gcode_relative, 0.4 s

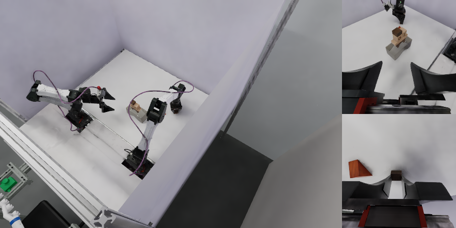R 464 -257 15, 10 12 -99, 71 -70 -2, 29. L 180 89 156, 65 -71 -26, -73 -68 1, 90. Camera -210 -711 1301, 42 31 -85, 59 -81 0

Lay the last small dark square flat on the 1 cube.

T1 G91 G1 X-32.9 Y30.8 Z60.6 A-0.1 B0.4 C9.0 S23.0
T2 G91 G1 X0.0 Y0.0 Z0.0 A0.0 B0.0 C0.0 S90.8
